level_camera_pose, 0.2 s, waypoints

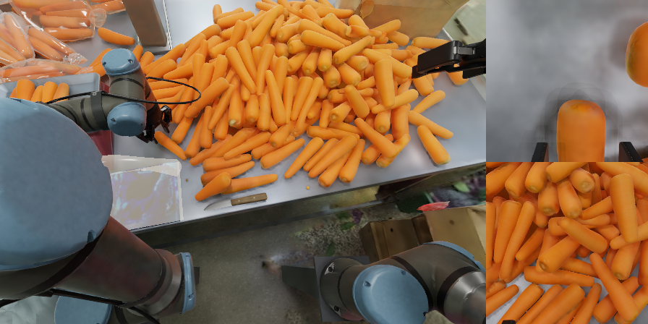R 357 319 314, 1 88 48, 100 -1 -1, 87. L -281 702 402, -2 100 -2, 62 3 79, 51. Camera 747, 1 92 40, 100 -1 0
R589580328501588548600499499087 L430676351498600498562503579051

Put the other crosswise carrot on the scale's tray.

L430680350498600497561503579050
